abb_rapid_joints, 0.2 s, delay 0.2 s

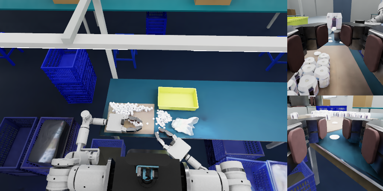R joints 83 -56 29 100 44 26 150, 417 -78 22, 67 74 -3, 74 -67 -4, 40. L joints -105 -87 88 -71 -92 95 93, 449 56 73, -4 -100 0, -100 4 -3, 25. Camera -89 2 1332, 55 3 -83, 4 -100 -1
T_ROB_R: MoveAbsJ [82.7,-55.6,29.0,99.7,43.6,25.7,150.1], vmax, fine, tool0;
T_ROB_R: g_MoveTo 40.3;
T_ROB_L: MoveAbsJ [-105.5,-87.2,88.2,-71.4,-91.9,95.5,93.4], vmax, fine, tool0;
T_ROB_L: g_MoveTo 25.4;

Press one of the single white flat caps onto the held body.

T_ROB_R: MoveAbsJ [84.7,-54.6,26.1,98.8,46.4,27.9,148.6], vmax, fine, tool0;
T_ROB_R: g_MoveTo 39.8;
T_ROB_L: MoveAbsJ [-105.5,-87.1,88.3,-71.0,-91.7,95.4,93.9], vmax, fine, tool0;
T_ROB_L: g_MoveTo 25.1;
